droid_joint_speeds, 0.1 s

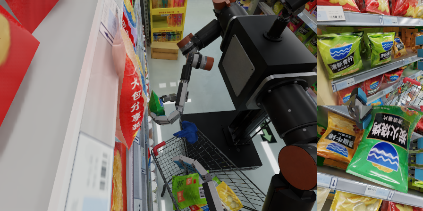R joints 151 -109 -144 -82 -138 -55 101, 440 45 -148, 95 -27 -18, -31 -92 -24, 86, tips -100 -47 146, -131 -157 145, -100 -169 142, -69 -181 139. L joints -96 -54 -134 90 -121 -128 -47, 389 483 -137, 92 1 -38, 15 -93 33, 144, tips -105 35 147, -157 205 127, -127 222 126, -95 234 127. Camera 484 542 583, -5 -56 -83, -100 9 0

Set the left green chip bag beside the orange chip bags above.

[0.13, -0.03, 0.01, 0.21, 0.13, 0.10, -0.08, 0.41, 0.000, 0.000, 0.000, 0.000, 0.000, 0.000, 0.000, 0.000, 0.000, 0.000, 0.000, 0.000, 0.00, 0.00, 0.00, 0.00, 0.00, 0.00, 0.00, 0.00, 0.000, 0.000, 0.000, 0.000, 0.000, 0.000, 0.000, 0.000, 0.000, 0.000, 0.000, 0.000]
